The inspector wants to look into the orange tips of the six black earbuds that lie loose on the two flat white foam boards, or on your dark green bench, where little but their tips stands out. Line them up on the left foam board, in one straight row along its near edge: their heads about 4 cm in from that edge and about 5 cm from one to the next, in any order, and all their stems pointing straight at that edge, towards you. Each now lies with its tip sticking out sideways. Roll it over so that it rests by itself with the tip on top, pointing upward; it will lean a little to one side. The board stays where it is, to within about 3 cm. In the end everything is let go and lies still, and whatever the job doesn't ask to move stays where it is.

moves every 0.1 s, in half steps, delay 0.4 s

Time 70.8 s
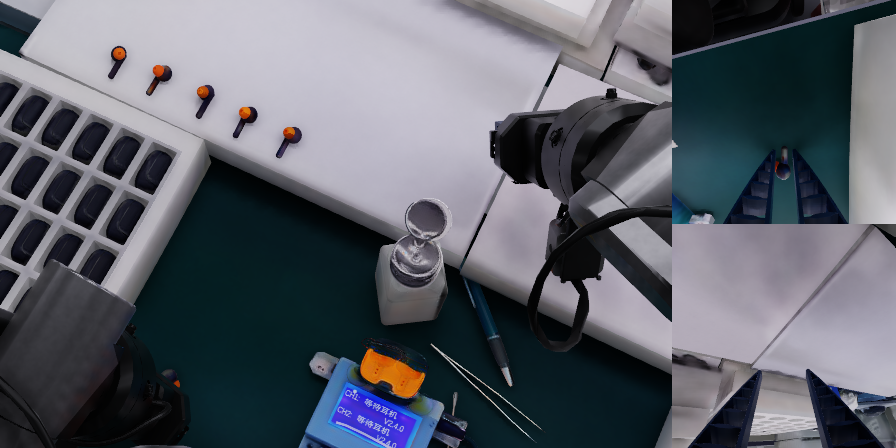C571 R546690340492585552401497490044e575603247 L458719284505600507420500560016e400618298

hold
L500498500
hold
hold
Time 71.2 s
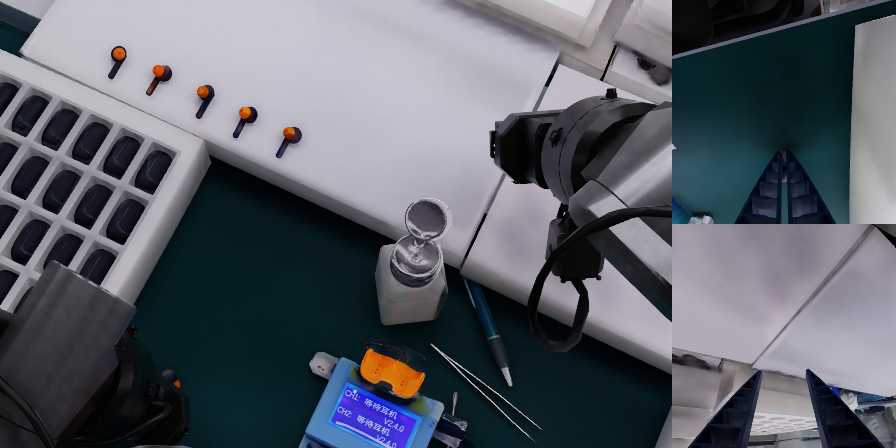C571 R546690340492585552401497490044e575603247 L458719284505600507420500560004e400617299

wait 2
L500488500
L499478503
L510450520502506499497
L518428538504512500497
L536430569505522497497
L547442588505530497497
L558450612509534496497
L564454620509540496497
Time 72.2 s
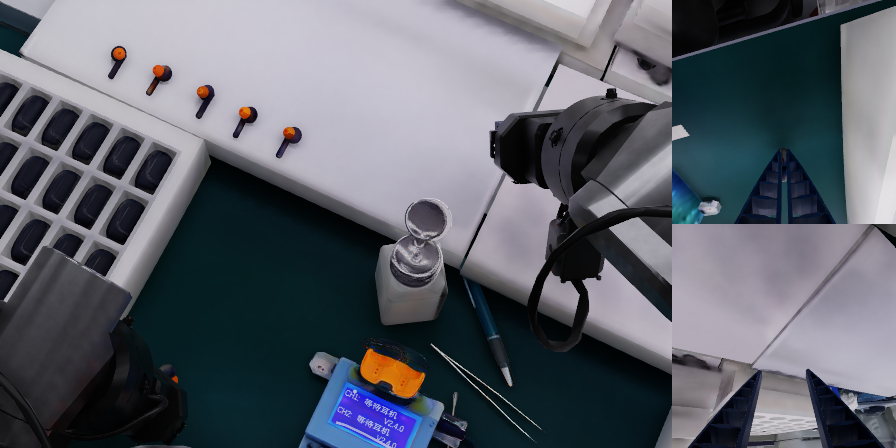C571 R546690340492585552401497490044e575603247 L459710287505600507423500564004e400612301

L563460623510540497497
L565464622510538497497
L566474619510538497497
L564478620510540497497e546512513
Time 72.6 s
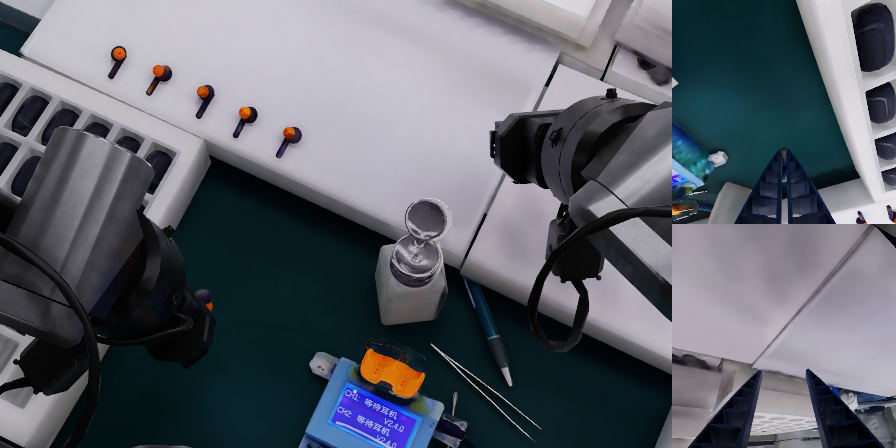C571 R546690340492585552401497490044e575603247 L470700306509599508444499583004e405602306

L565484617508540498497e554522512
L564492614508536498497
L556504602508532498497
L550512589508528498497
